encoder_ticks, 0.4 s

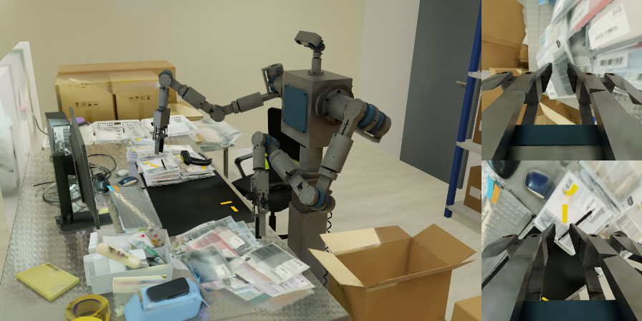R joints 163 -80 -84 -54 -9 119 27, 598 -447 169, 12 -12 -99, -70 -72 0, 26. L joints -120 -80 161 -114 -2 144 -58, 411 401 115, 23 62 -75, 3 -78 -63, 30. Camera 953 1672 886, -33 -88 -34, -94 35 0
3908,1141,1096,1439,1941,3400,2356,26,684,1143,3880,755,2029,3685,1388,30

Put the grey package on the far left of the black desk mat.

3900,1141,1097,1433,1941,3399,2360,27,754,1087,3934,810,2211,3741,1445,30
